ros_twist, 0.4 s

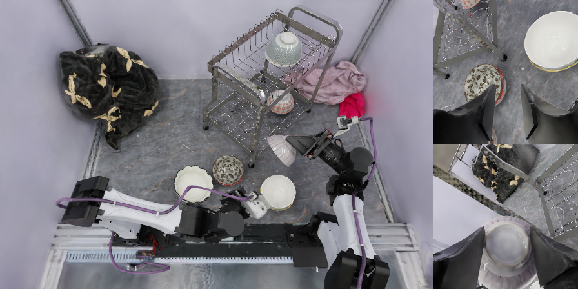R 251 -208 253, 73 68 8, 47 -42 -78, 57. L 99 -52 185, 73 -62 -30, -68 -59 -44, 31. Camera -170 9 954, 50 3 -87, 1 -100 -3

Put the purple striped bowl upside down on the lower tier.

right_twist: {linear: {x: 0.138, y: -0.052, z: -0.018}, angular: {x: -0.28, y: -0.30, z: -0.07}}
right_gripper: {position: 0.016}
left_twist: {linear: {x: 0.041, y: -0.008, z: -0.017}, angular: {x: 0.33, y: 0.31, z: 0.09}}
left_gripper: {position: 0.032}
